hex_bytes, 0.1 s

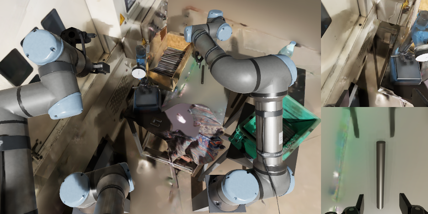R 258 924 823, -5 95 -30, 99 0 -15, 54. L -259 559 477, 0 87 50, 100 -1 2, 88. Camera 996, -1 86 50, 100 2 0

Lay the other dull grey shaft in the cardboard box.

800800800800800800654800800800800800800000
